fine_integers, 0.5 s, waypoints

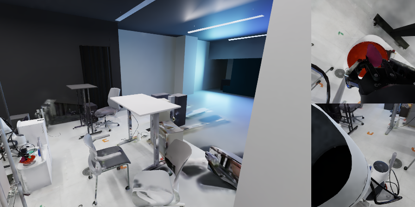R 561 -178 82, -3 -1 -100, -66 76 2, 38. Camera 1112 -2466 1274, 52 81 -26, 84 -54 0
56097,-17788,8249,10867,-29094,-47,3775

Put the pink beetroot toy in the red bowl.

57127,-17947,6467,11346,-29313,-21,20
